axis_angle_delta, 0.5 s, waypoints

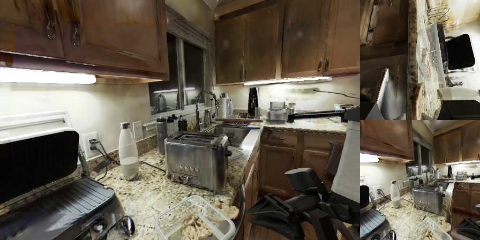R 338 -17 13, 73 64 -24, 33 -1 94, 25. Camera 282 419 393, 56 -81 -18, -83 -56 -6

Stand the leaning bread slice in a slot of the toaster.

position: 0.0 0.4 -0.3; rotation: -0.37 -0.77 0.52 10.9; gripper: 2.7
